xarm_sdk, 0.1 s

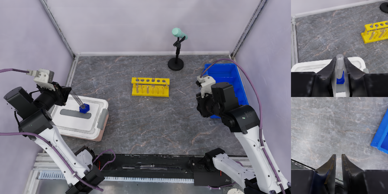R 200 -216 266, 64 30 -71, 42 -91 0, 11. L 234 342 365, 93 -25 -25, -26 -97 2, 9. Camera -154 -13 967, 50 4 -87, 3 -100 -4
right.set_servo_cartesian([200.1, -216.2, 265.6, -179.9, -44.9, 25.0])
right.set_gripper_position(108)
left.set_servo_cartesian([233.7, 342.3, 364.5, 174.5, -75.2, -9.6])
left.set_gripper_position(94)

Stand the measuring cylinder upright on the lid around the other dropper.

right.set_servo_cartesian([200.2, -216.2, 265.7, -179.8, -45.1, 24.9])
right.set_gripper_position(112)
left.set_servo_cartesian([234.7, 344.0, 361.6, 179.9, -76.4, -14.9])
left.set_gripper_position(0)
